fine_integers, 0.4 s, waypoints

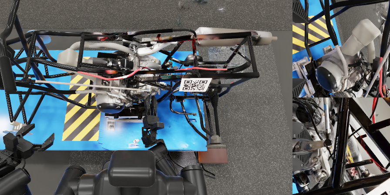R 485 -82 460, 100 -1 0, 0 -87 -50, 23. L 264 443 618, 74 -32 -59, -40 -92 -2, 108. Camera 70 -50 1626, 33 0 -94, 0 -100 0
48459,-8234,45952,-19233,5212,-19356,2259,26438,44345,61822,25969,-5550,13281,10780

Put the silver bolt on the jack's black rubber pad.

49847,-8135,45909,-19262,5222,-19331,1903,26438,44345,61822,25969,-5550,13281,10780
